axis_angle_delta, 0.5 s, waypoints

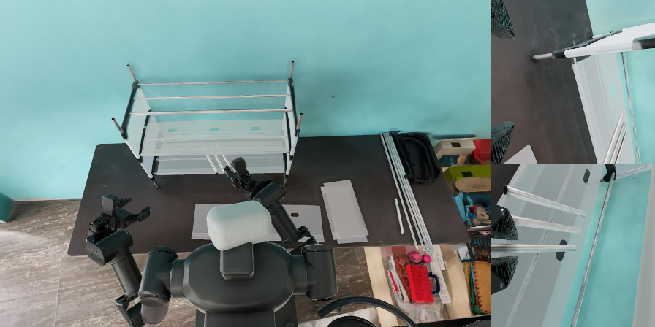R 554 48 143, 77 38 -52, 44 -90 0, 18. L 372 435 175, 73 -34 -59, -41 -91 2, 92. Camera -129 -34 1360, 50 0 -87, -3 -100 -2

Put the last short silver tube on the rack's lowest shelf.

right position: -6.4 -9.9 1.3; rotation: -0.33 0.55 -0.77 4.6; gripper: 2.6
